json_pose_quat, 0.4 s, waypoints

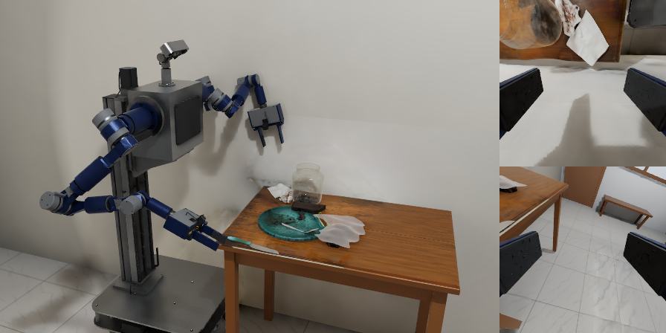R 391 -396 123, 92 1 -38, 12 -96 27, 86. L 329 392 234, 29 0 -96, -96 3 -29, 86. Camera 947 -1614 875, -32 88 -34, 94 34 0
{"right": {"position": [0.391, -0.396, 0.123], "rotation": [0.077, 0.822, 0.127, 0.550], "gripper": 0.086}, "left": {"position": [0.329, 0.392, 0.234], "rotation": [0.103, -0.690, 0.709, -0.102], "gripper": 0.086}}

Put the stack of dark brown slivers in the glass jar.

{"right": {"position": [0.391, -0.396, 0.122]}, "left": {"position": [0.363, 0.370, 0.234], "rotation": [0.110, -0.608, 0.779, -0.104], "gripper": 0.079}}
